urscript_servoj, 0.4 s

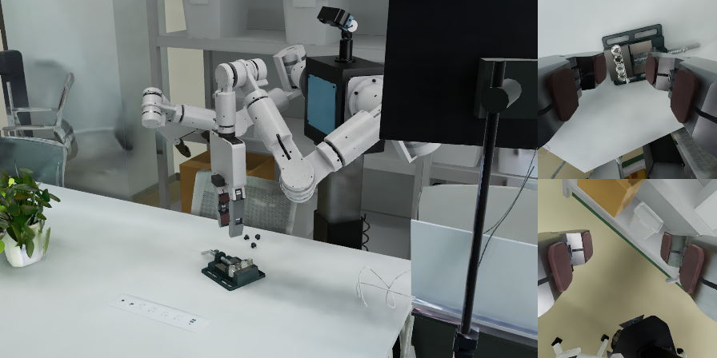R joints 160 -103 -76 -38 112 -133 -108, 375 -552 176, -50 -58 -65, -87 29 41, 101. L joints -148 -89 133 -100 -57 134 -80, 481 249 169, -2 -2 -100, 11 -99 1, 63. Camera 903 1738 885, -32 -88 -34, -94 34 0
servoj([2.7998, -1.8062, -1.3249, -0.6570, 1.9497, -2.3236, -1.8927]) # right
rq_move(0) # right
servoj([-2.5822, -1.5576, 2.3185, -1.7496, -0.9897, 2.3309, -1.3896]) # left
rq_move(97) # left

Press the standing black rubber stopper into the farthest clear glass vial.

servoj([2.8114, -1.7848, -1.4019, -0.6182, 2.0142, -2.3321, -1.8781]) # right
servoj([-2.5399, -1.7481, 2.4708, -1.5945, -0.8327, 2.2095, -1.6076]) # left
rq_move(119) # left
